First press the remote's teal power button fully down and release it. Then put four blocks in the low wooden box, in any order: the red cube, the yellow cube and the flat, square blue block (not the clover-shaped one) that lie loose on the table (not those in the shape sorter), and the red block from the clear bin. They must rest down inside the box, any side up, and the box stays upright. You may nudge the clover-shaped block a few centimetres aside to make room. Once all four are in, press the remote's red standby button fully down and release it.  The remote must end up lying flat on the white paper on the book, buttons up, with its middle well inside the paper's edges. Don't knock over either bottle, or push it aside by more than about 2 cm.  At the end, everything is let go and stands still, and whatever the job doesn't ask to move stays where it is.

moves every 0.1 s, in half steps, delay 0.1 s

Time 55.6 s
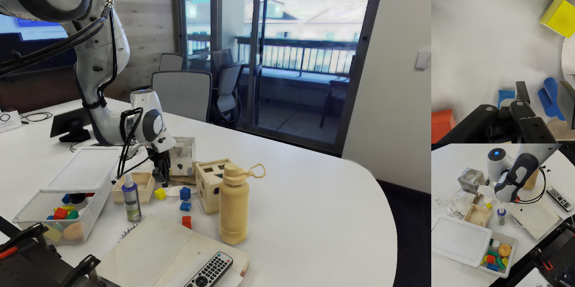C526 R456637448509599508510492599035e425486374

R578524474505508515509
R553528477504508513500
R525526488502506511500
R506522499501504508500
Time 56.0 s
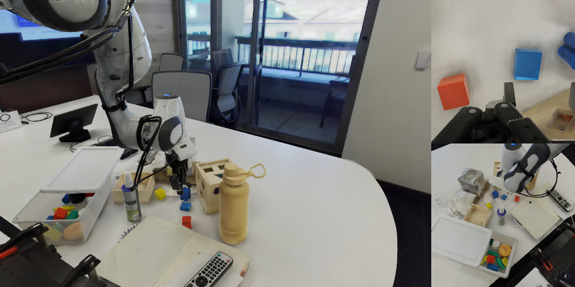C526 R470638442504599510514489598049e435488367

R496516509501502506500
R496512511
R500512510
R503512507
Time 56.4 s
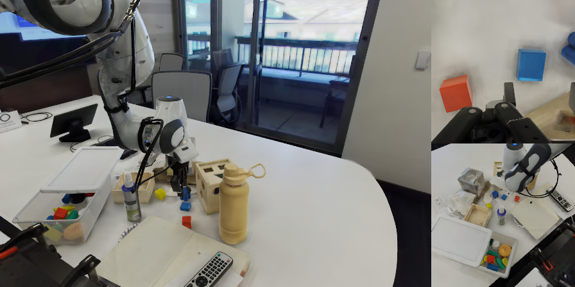C526 R470639442503599511515489598049e436489366

R504512503
R504510501
R502506498
hold
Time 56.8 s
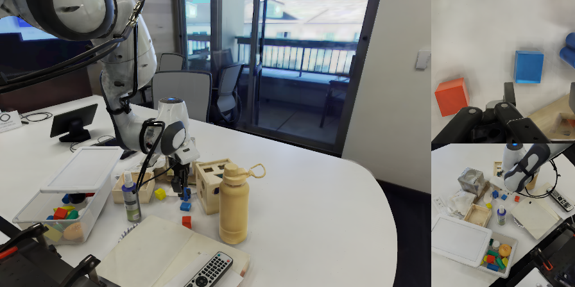C526 R470640443502599511516489598049e437491366

hold
R498496500
R498496500
R498496498
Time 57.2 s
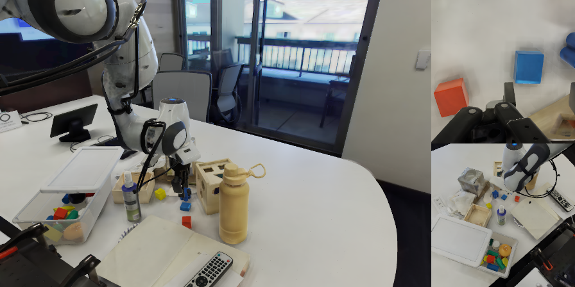C526 R470641443501599511516489598049e438491366

R498498498
R498498498
R498498498
R498498498
R498498498
R498498498
R498498498
R498498498
R498498498
R498498498
R498498498
R508510501501504506493
R515524505502508513493
R519538509503508515495
R523550516506508513500
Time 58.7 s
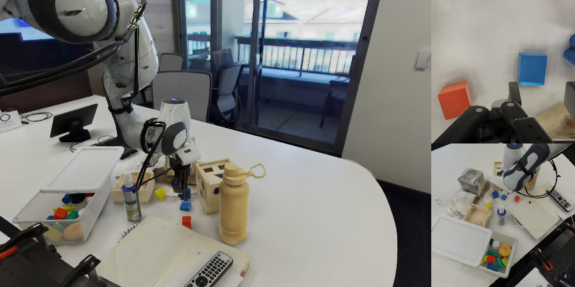C526 R470641442499600510518491598042e438492366

R519562520506504509500
R513568521505502507500
R508570524505502505500
R507568528
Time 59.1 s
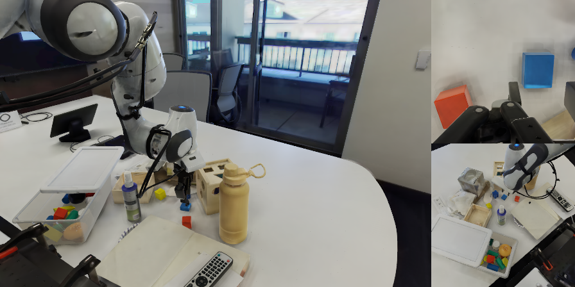C526 R472647442495599510521491597042e442498365

R511562528
R511558528
R504550521
R494544513
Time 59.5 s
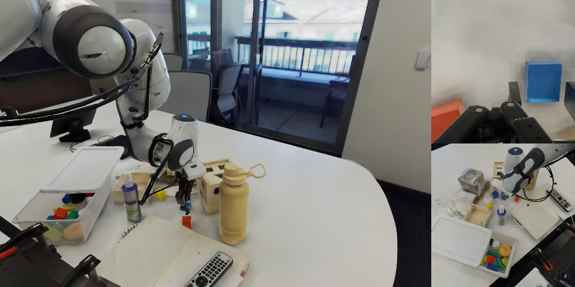C526 R471654443493599510522492597042e443504367

R496534511
R502524513505500497500
R510518514505500497500
R510518512505500497500
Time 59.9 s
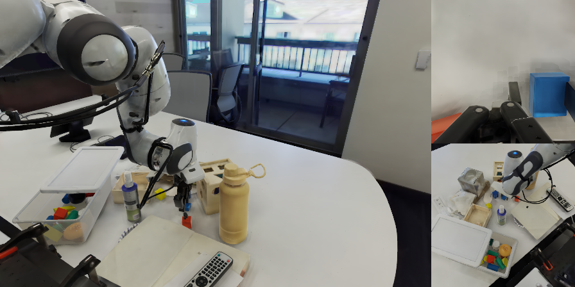C526 R469657443493599510521492597042e444506367

R510518510505500497500
R510518510505500497500
R510518510
R509516506
R506514501
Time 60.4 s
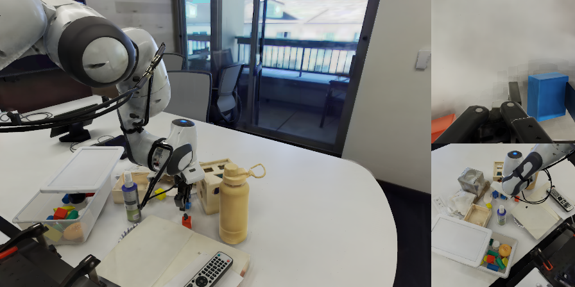C526 R470658444493599512522490597042e444507368

R505512497
hold
R502494502
R502494502
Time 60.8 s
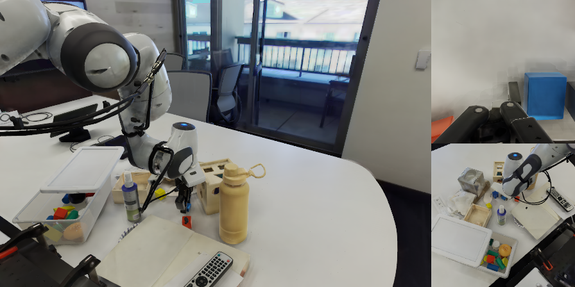C526 R471660444494599512522490597042e444509368

R500496502
R500496502
R500496500
R498496500
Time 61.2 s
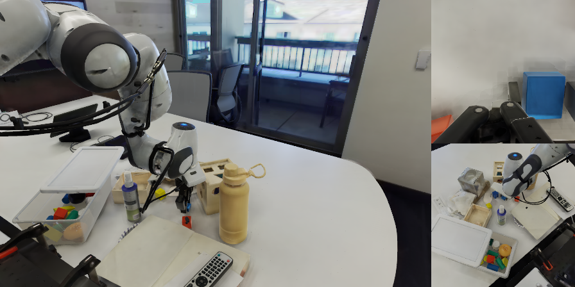C526 R471660444494599512521490597042e444509368

R498496500
R498496500
R498496500
R498496500
R498496500
R498496500
R498496500
R498496500
R498496500500502500460
R498496500500502500460
R498496500500502500461
R496498497500502500471
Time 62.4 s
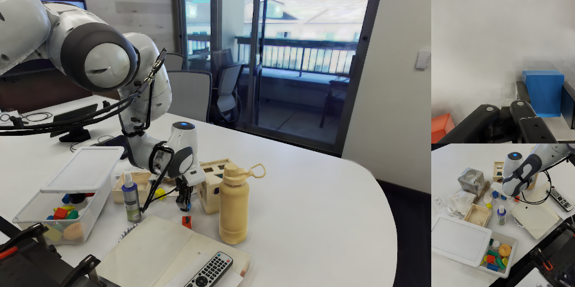C526 R471660444494599512521489597030e444509368

R496498497500502500471
R496498497500502500471
R499498496
R499498496
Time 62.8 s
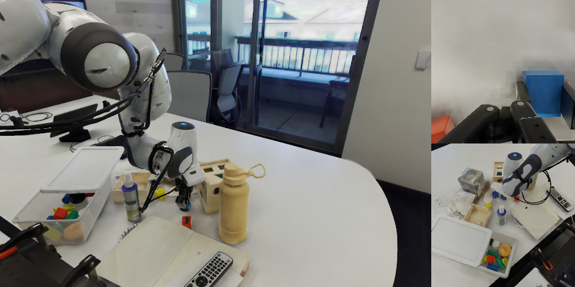C526 R471660445494599512521489597030e444509368

hold
hold
hold
hold
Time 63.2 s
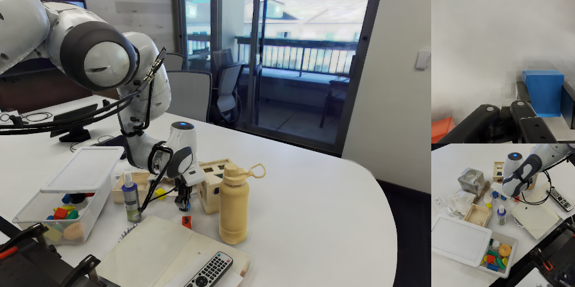C526 R470659444494599512522489597030e444508368

R498476489
R491454482
R471426491498496500490
R453406500496492501490
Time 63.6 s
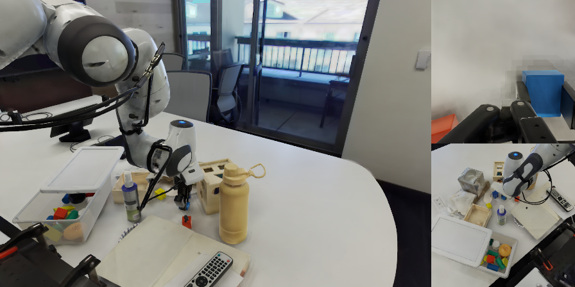C526 R470657444495599513522489597029e443506368

R416410523494488501490
R385422542491484503490
R361440558487480504490
R355452569487478504490
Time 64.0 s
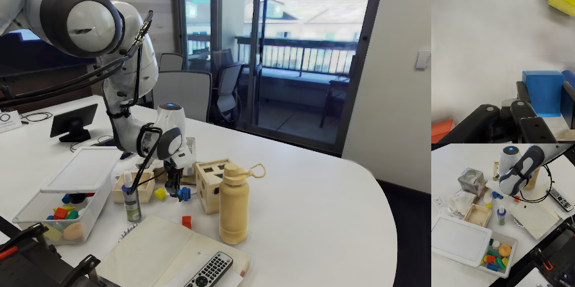C526 R459644448494599512516489598029e438495369

R362468578486478501490
R371478584487480502490
R392490582487482502490
R406498578489484502490
